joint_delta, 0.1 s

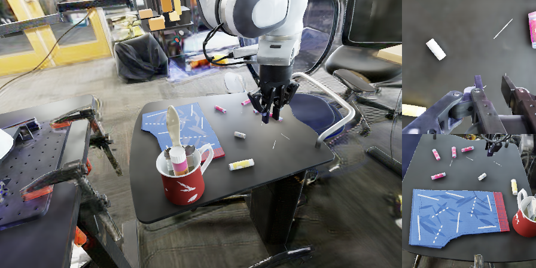R joints -7 51 7 -97 -13 148 92, 656 -7 64, -1 -2 -100, 100 9 -1, 28. Camera 355 -441 414, 18 77 -61, 95 -30 -9

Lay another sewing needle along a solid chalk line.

R471604519657496445401499
